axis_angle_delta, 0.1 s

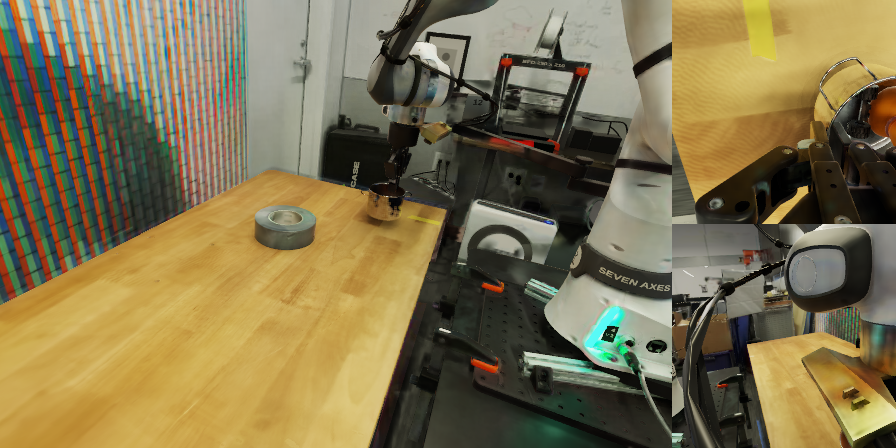R 444 -327 91, 0 1 -100, 6 100 1, 5. Camera 200 637 435, 34 -83 -43, -90 -42 10

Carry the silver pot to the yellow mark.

position: 0.1 0.0 -0.9; rotation: -0.94 0.07 0.35 0.4; gripper: 0.0
